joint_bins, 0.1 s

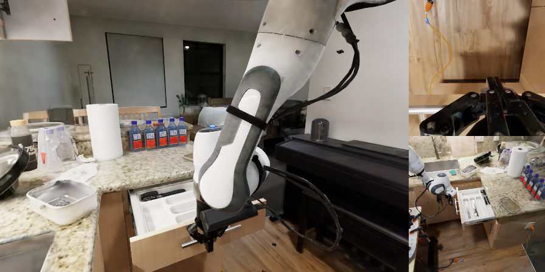R joints 33 24 -5 -138 2 166 30, 449 227 -86, 6 0 -100, 4 100 0, 0. Camera 30 451 344, 87 -44 -22, -46 -89 -2

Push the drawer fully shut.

127 130 128 131 128 127 127 0
